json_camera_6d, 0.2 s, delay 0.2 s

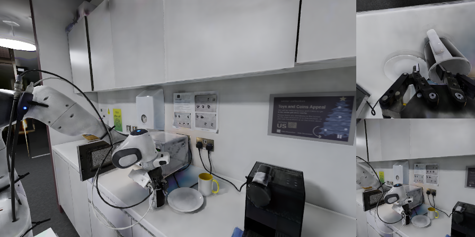R -79 360 731, 25 90 36, -72 -8 69, 46. Camera 541, -2 -99 -13
{"arm": {"position": [-0.079, 0.360, 0.731], "rotation": [-0.648, 0.437, -0.624, -0.718, -0.077, 0.692], "gripper": 0.046}}

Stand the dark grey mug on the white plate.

{"arm": {"position": [-0.081, 0.357, 0.731], "rotation": [-0.648, 0.438, -0.623, -0.718, -0.079, 0.691], "gripper": 0.046}}
